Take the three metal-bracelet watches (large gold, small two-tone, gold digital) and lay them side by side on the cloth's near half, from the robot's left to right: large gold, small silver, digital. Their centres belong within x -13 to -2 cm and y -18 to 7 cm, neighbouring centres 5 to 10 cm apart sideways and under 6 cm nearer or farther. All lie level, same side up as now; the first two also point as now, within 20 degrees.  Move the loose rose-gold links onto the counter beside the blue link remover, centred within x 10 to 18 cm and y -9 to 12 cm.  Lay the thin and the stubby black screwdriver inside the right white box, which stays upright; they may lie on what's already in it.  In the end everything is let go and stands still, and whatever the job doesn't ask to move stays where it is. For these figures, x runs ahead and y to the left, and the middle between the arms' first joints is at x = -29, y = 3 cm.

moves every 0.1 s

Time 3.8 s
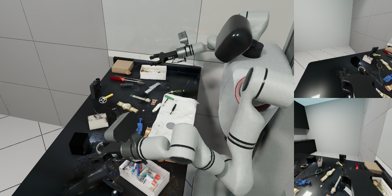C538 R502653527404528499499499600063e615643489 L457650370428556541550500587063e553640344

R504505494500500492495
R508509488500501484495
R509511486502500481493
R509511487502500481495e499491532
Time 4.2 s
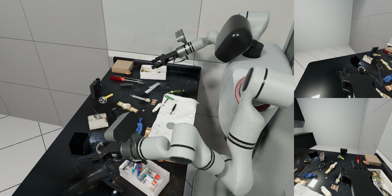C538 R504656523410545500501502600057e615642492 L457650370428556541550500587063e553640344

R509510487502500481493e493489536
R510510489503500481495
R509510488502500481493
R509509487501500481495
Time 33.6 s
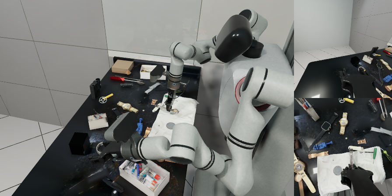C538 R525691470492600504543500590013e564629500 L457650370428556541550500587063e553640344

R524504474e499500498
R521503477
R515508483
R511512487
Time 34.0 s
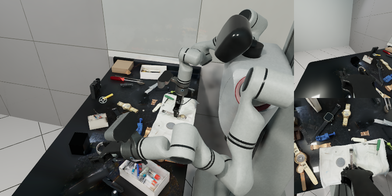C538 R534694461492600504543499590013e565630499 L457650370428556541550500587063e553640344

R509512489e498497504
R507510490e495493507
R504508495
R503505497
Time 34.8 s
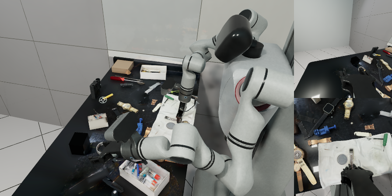C538 R537701457492600504543500590013e564629500 L457650370428556541550500587063e553640344

R499503500
R500503500
R500501500500500500514
R500499500500500500514
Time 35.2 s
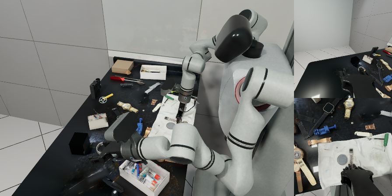C538 R537701457492600504543500590018e564629501 L457650370428556541550500587063e553640344

R500499500500500500511e497496503
Re497496503
hold
hold
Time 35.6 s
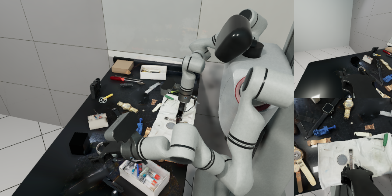C538 R537701457492600504543500590025e563628501 L457650370428556541550500587063e553640344

hold
R500492500
R500484500
R491476511499508500500
R484472521499515500500
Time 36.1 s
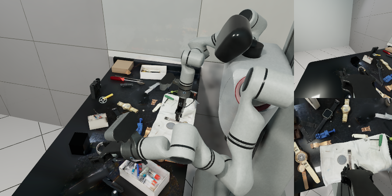C538 R535694460493600503550501587025e561626502 L457650370428556541550500587063e553640344

R481480526500519500500
R484490522499519499500
R486497521499520499500e498490511
R487499521499520499500e499491511
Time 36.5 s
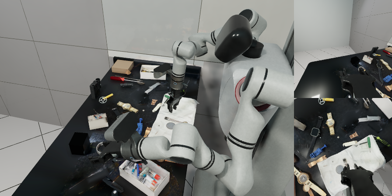C538 R528690468494600503572502569025e561622506 L457650370428556541550500587063e553640344

R485499520499519499500
R485500519499520499500
R486500519499520499506
R486500519499520500506
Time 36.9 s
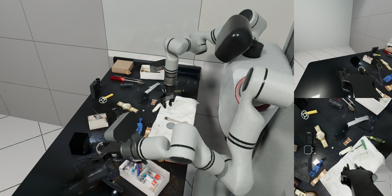C538 R522689476497600503589502546029e561621508 L457650370428556541550500587063e553640344

R486500520499520500505
R486501520499520499500
R485502521499520499500
R484501519499520500500
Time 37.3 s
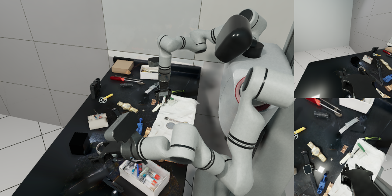C538 R517690483499600502597501522032e560620509 L457650370428556541550500587063e553640344

R484502519499520500500
R485504520499519500500
R485505519500518500500
R487505516500516500500
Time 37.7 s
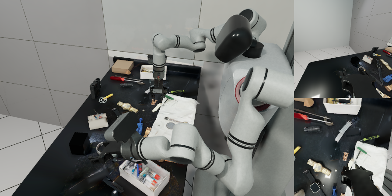C538 R511692491500600501600501492032e559618509 L457650370428556541550500587063e553640344

R489504512499513500500
R492504510499510500500
R493503509500508500500
R494503507500506500500
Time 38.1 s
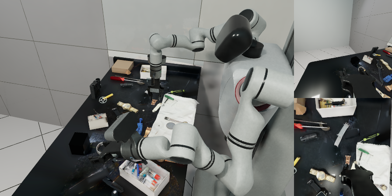C538 R508694495500600501598500479032e558617509 L457650370428556541550500587063e553640344

R494502506500505500500
R495502506500506500500
R495502506500506500500
R495503506500505500500
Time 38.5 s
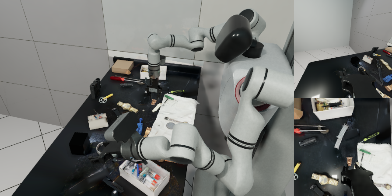C538 R507695497501600500596500472032e557617508 L457650370428556541550500587063e553640344

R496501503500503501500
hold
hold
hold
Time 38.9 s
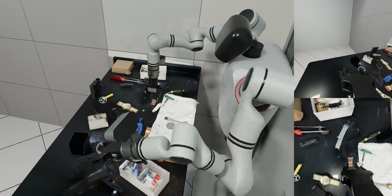C538 R505695498500600500595500470032e557617508 L457650370428556541550500587063e553640344

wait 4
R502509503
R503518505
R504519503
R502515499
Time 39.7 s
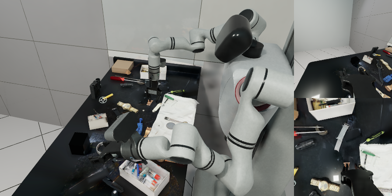C538 R506700499499600500595501469032e558618508 L457650370428556541550500587063e553640344

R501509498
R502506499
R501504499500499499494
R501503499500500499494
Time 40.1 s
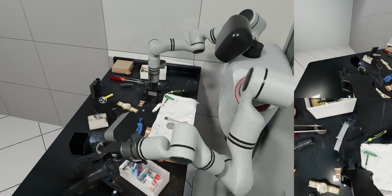C538 R506702499499600500595501469028e558619507 L457650370428556541550500587063e553640344

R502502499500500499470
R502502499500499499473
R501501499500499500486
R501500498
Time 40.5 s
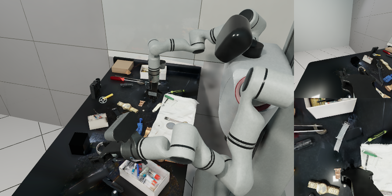C538 R506703499500600500595500469000e558619507 L457650370428556541550500587063e553640344

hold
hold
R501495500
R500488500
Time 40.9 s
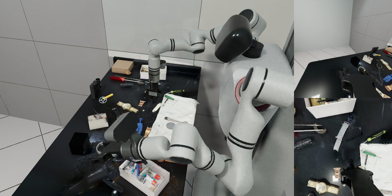C538 R507701499500600500595500470000e558619508 L457650370428556541550500587063e553640344

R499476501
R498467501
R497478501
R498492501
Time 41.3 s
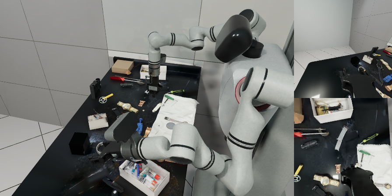C538 R507693499500600500595500470000e557616510 L457650370428556541550500587063e553640344

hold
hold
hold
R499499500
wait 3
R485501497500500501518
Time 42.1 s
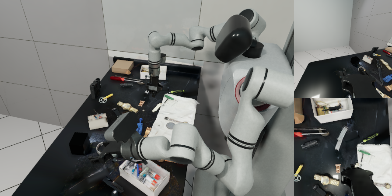C538 R506693499500600500595500469002e557616509 L457650370428556541550500587063e553640344

R474503494500500502518
R471502491500500503514
R485501494
R487501496501499501518
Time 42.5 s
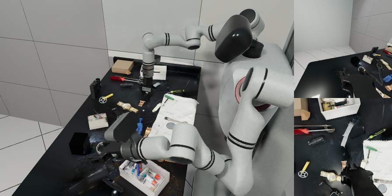C538 R497694497497600500595503469021e551612504 L457650370428556541550500587063e553640344

R487502497501499501518
R486501496501499501512
R489502497
R490501497
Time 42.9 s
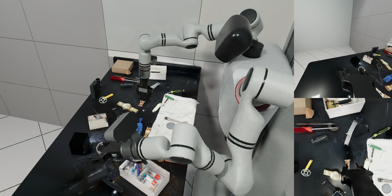C538 R493694497497600501595504469035e548609500 L457650370428556541550500587063e553640344

R492501496
R493501496500500501500
R493501496
R493502497
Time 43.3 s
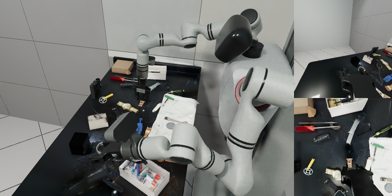C538 R490694496496600502595504469036e546607498 L457650370428556541550500587063e553640344

R495501497
R498500497
hold
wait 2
R501510501
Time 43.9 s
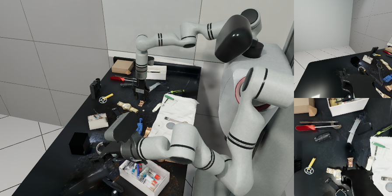C538 R489695495496600501595505469036e544606496 L457650370428556541550500587063e553640344

R502519503
R502518502
R501513501
R500508500
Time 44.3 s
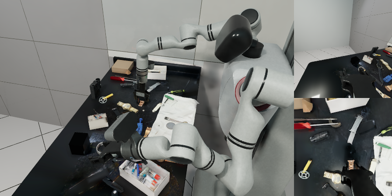C538 R489701496496600501595504469036e544608494 L457650370428556541550500587063e553640344

R500505499
R500503499500500501490
R500503500500500501490
R502503502501500499468
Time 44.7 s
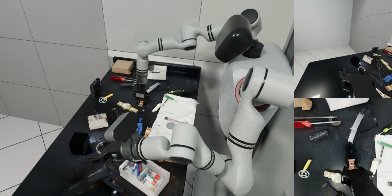C538 R489702496495600501595505469026e545608494 L457650370428556541550500587063e553640344

R502502503501500499473
R501501501500500500476
R501501501500500500476
R502501502500500499476
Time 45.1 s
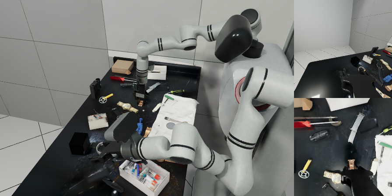C538 R489702496495600501595505470025e545608494 L457650370428556541550500587063e553640344

R501495501
R501489501
R499477501
R499468503
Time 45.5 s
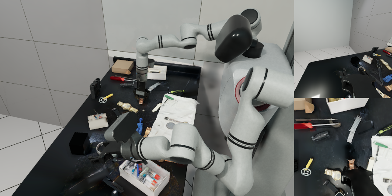C538 R489696495496600501595504470025e545607496 L457650370428556541550500587063e553640344

R499479503
R500493502
hold
hold
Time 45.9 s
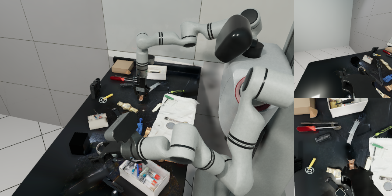C538 R489693496496600501595504470025e545607498 L457650370428556541550500587063e553640344

hold
hold
R500499490500493501490
R502499480500486501490
R504501475500483500490
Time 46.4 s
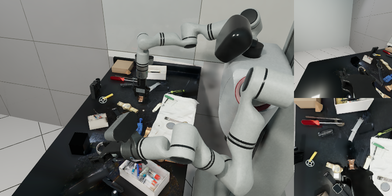C538 R489692492494600501598506479025e546608498 L457650370428556541550500587063e553640344

R505502476500484499490
R504501475500484499490
R504500474500483500490
R503502471500483500490
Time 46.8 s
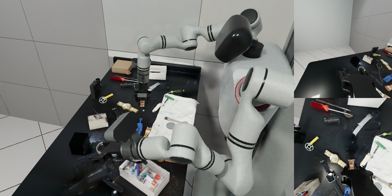C538 R491692483495600500600505502025e546609496 L457650370428556541550500587063e553640344

R504505471500484500490
R502504481500490500490
R501508485500495500490
R501512487500497500490
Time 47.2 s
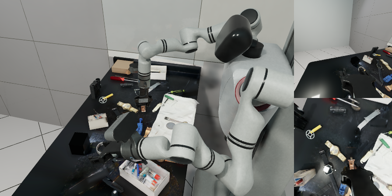C538 R492695474495600499598505517025e545611492 L457650370428556541550500587063e553640344

R502512486500497500490
R501509490500497500490
R500508492
R500505494
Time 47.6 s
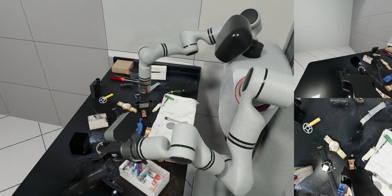C538 R493699470496600498598505520025e546613489 L457650370428556541550500587063e553640344

R500505497
R499506499
R500508500
R500506499
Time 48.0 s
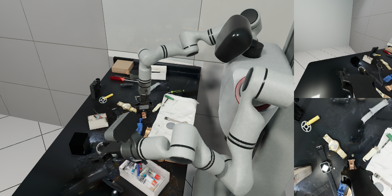C538 R493701470495600498598505520025e546613488 L457650370428556541550500587063e553640344

R500504499
R500503500
R500501500501499500514
R500499500501499500514
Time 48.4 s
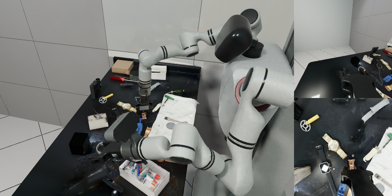C538 R493702470496600498598505520025e546613488 L457650370428556541550500587063e553640344

R499499500501499500511
hold
hold
hold
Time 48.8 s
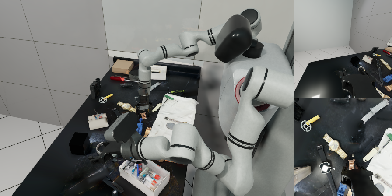C538 R492702470496600499598505520037e545613488 L457650370428556541550500587063e553640344

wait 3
R500492500
R500484500
R492476507501495501500
R485472513503489502500
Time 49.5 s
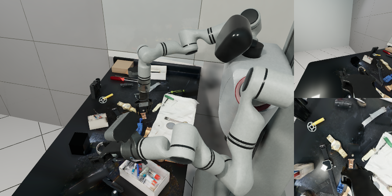C538 R492697470496600500597504525037e545611489 L457650370428556541550500587063e553640344

R483480513504486503500
R488491510504485502500
R491498509505484502500
R490499508505483503500
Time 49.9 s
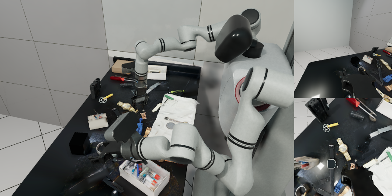C538 R487692475492600505588505547037e543607489 L457650370428556541550500587063e553640344

R491500507505484502500
R491501507505484502500
R495501505503491502500
R496502503502492502500
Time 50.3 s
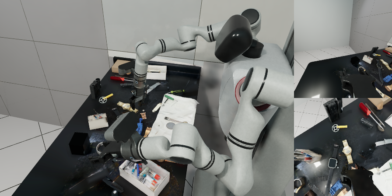C538 R483692477487599509575504566037e543607489 L457650370428556541550500587063e553640344

R496503506503489501500
R495502506504490501500
R495502505503491502500
R495503505503489502500
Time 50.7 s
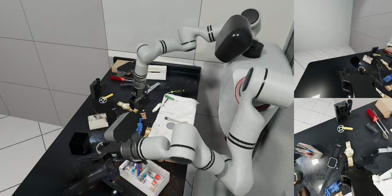C538 R481693479483598512563502578037e543608490 L457650370428556541550500587063e553640344

R496503505503489501500
R498501505502495501500
R499500502
R500500502
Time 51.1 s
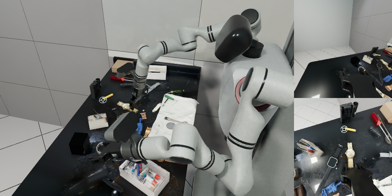C538 R481694480481597513557500582037e544608491 L457650370428556541550500587063e553640344

hold
hold
hold
hold
hold
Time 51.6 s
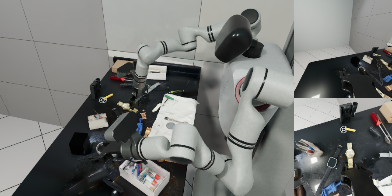C538 R481694480481597513558500582037e544608490 L457650370428556541550500587063e553640344

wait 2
R495509505
R491518509
R494517504
R497512495
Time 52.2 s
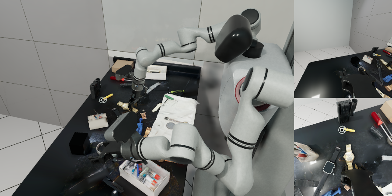C538 R478699484481597514558500581037e543609488 L457650370428556541550500587063e553640344

R499508494
R500505496
R500503497500499500489
R500502497500499500489
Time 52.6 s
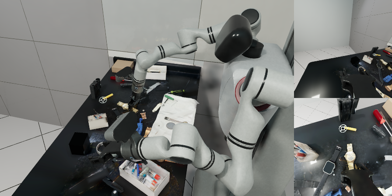C538 R478701483481597513558500582033e543609486 L457650370428556541550500587063e553640344

R500501497500499499467
R501501499500500499472
R501500497499500500476
R501500497499500500476
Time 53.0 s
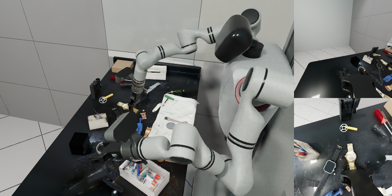C538 R478701482481597513557500582025e543609486 L457650370428556541550500587063e553640344

R500500500500500500476
R500494501
R500488500
R499474501
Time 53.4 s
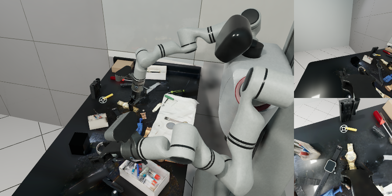C538 R478699482482597513557500582025e543608487 L457650370428556541550500587063e553640344

R499464501
R498475501
R498491501
hold
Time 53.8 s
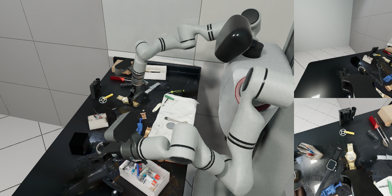C538 R479691483482597513557500582025e543606491 L457650370428556541550500587063e553640344

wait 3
R511499489499499500490
R522499480499498499490
R530503479499498497490
R529503480500498497490
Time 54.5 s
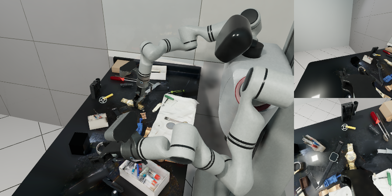C538 R487690475483598511556501583025e545609493 L457650370428556541550500587063e553640344

R529503477500498498490
R529502477500498498490
R529502478499497498490
R529502478499497498490
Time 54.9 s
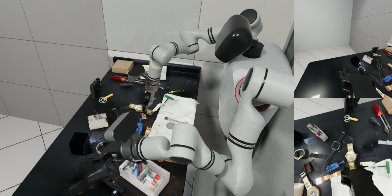C538 R498690465484598509553500585025e547613493 L457650370428556541550500587063e553640344

R529503478
R529503477499498498490
R529502476499497498490
R529502476499498498490
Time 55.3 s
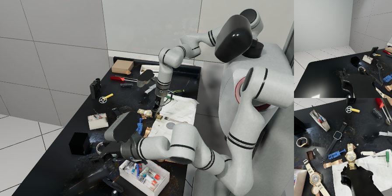C538 R509690455486599508551500586025e549617491 L457650370428556541550500587063e553640344

R529502476499498498490
R529501476500497498490
R529501476500497498490
R528502475499497498490e498499491
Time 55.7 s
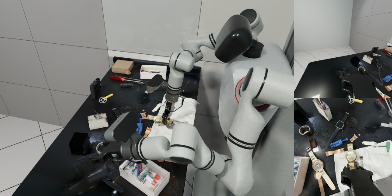C538 R521690445489599507549500587025e550620486 L457650370428556541550500587063e553640344

R527503475499498498490e496497492
R526502477499497499490
R516501486
R512507489
